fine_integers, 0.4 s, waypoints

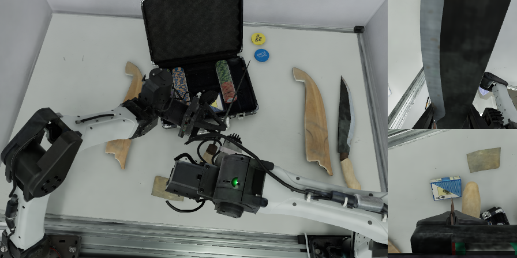R 142 -39 187, 30 5 -95, 33 93 15, 4. L 273 -53 167, -41 -91 -10, 17 -19 97, 42. Camera -5 7 851, 38 0 -92, 1 -100 0
14169,-3912,18668,5092,28045,1440,405,27264,-5280,16676,16925,-1598,-4972,4208

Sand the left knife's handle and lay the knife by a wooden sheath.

14343,-3273,18878,5137,27972,1855,0,27283,-5299,16955,16895,-1643,-4902,2715
